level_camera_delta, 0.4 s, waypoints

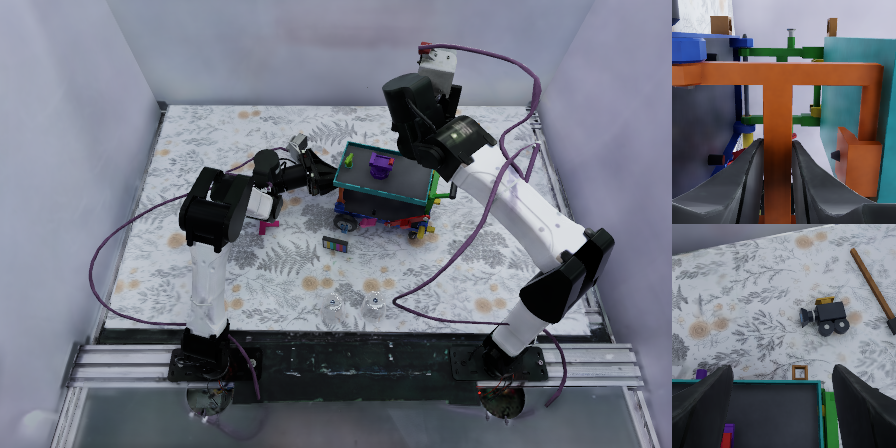R 168 593 594, 27 33 90, 96 -4 -28, 56. L 11 819 613, 95 0 32, 0 -100 0, 14. Camera 937, -1 86 50, 100 1 0

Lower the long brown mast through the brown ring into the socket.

R659520535455471502499 L502500499500500500486
